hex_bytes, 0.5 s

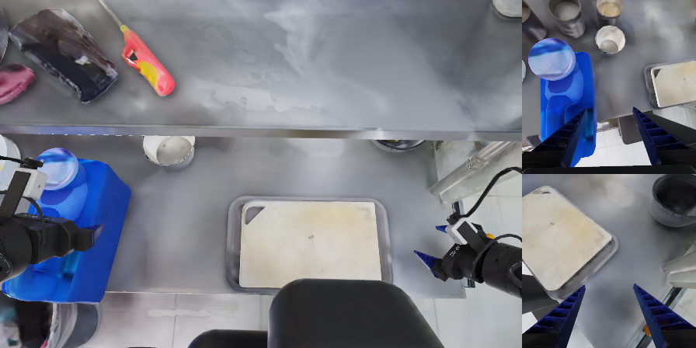R 392 845 155, -45 76 47, 72 0 69, 82. L -331 650 151, 18 86 47, 98 -11 -17, 80. Camera 957, 0 94 35, 100 0 0

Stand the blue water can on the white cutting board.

8008008007FB8057FB3907693617A99307CE87844B
